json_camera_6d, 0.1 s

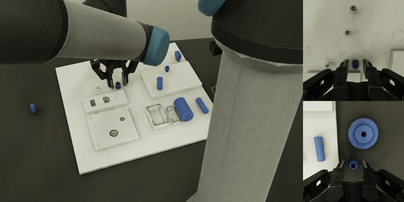R 209 7 927, 1 68 73, 95 -24 21, 31. L -94 -57 990, 0 68 73, 95 -24 22, 29. Camera 716, 0 -68 -73
{"right": {"position": [0.209, 0.007, 0.927], "rotation": [-0.317, -0.690, 0.651, 0.948, -0.237, 0.211], "gripper": 0.031}, "left": {"position": [-0.094, -0.057, 0.990], "rotation": [-0.322, -0.692, 0.646, 0.947, -0.237, 0.218], "gripper": 0.029}}

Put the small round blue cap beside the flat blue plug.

{"right": {"position": [0.210, 0.007, 0.927], "rotation": [-0.317, -0.690, 0.650, 0.948, -0.238, 0.211], "gripper": 0.031}, "left": {"position": [-0.094, -0.056, 0.990], "rotation": [-0.321, -0.692, 0.647, 0.947, -0.236, 0.217], "gripper": 0.026}}
